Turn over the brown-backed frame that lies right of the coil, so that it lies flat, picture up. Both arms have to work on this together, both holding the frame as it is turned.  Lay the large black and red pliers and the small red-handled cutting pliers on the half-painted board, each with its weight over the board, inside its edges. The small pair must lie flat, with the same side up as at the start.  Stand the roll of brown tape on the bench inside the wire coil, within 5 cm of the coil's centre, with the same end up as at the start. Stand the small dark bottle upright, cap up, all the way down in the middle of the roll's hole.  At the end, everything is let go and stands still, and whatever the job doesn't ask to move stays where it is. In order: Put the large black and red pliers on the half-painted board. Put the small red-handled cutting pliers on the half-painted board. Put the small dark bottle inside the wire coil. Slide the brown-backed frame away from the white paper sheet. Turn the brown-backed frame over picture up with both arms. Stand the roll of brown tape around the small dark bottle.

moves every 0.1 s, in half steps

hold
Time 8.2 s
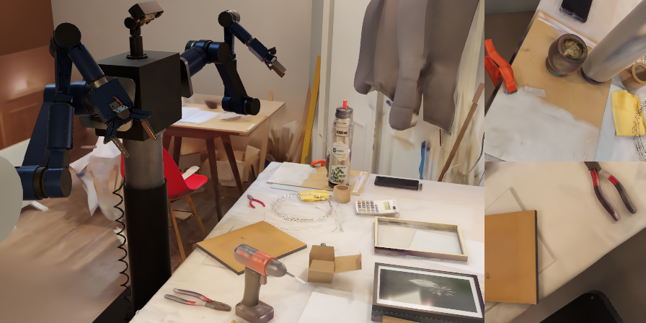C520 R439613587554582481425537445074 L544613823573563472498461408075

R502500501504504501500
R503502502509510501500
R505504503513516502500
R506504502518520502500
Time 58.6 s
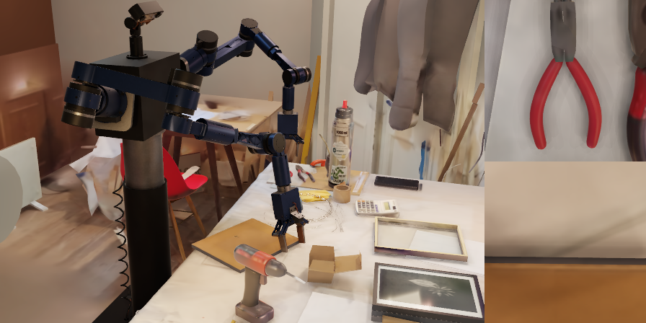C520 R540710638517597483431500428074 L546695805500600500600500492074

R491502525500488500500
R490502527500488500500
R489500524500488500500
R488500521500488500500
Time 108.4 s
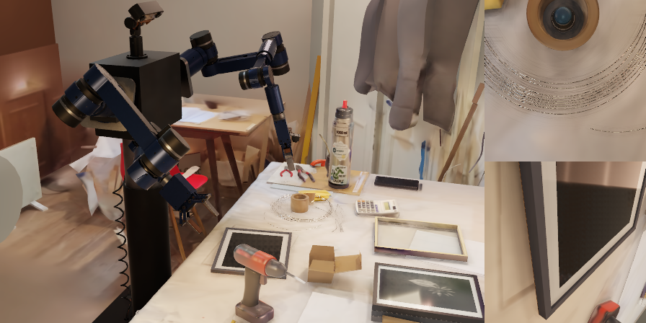C520 R477693645570562464563423491074 L543671711526597500497501400074

hold
hold
hold
hold
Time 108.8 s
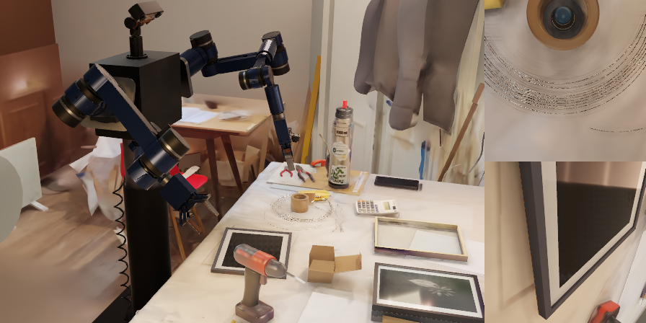C520 R477693645570562464563423491074 L543671711526597500497501400074

hold
hold
hold
hold
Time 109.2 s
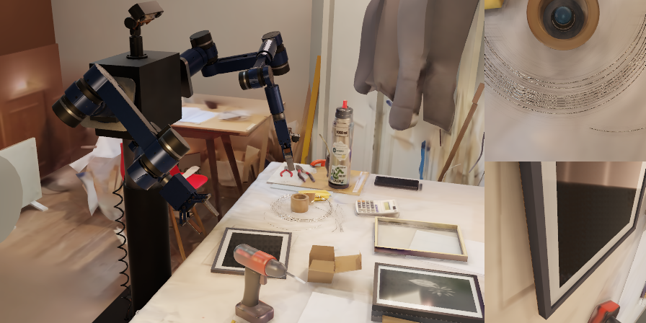C520 R477693645570562464563423491074 L543671711526597500497501400074

hold
hold
hold
hold
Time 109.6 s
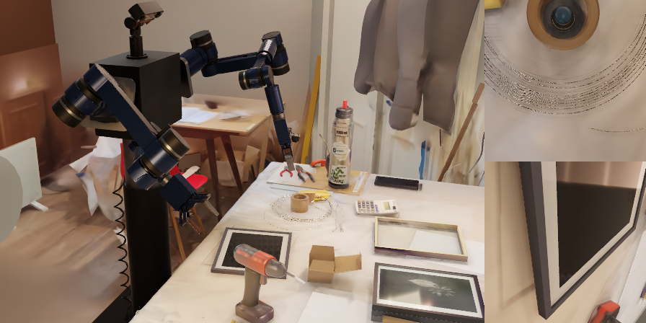C520 R477693645570562464563423491074 L543671711526597500497501400074

done
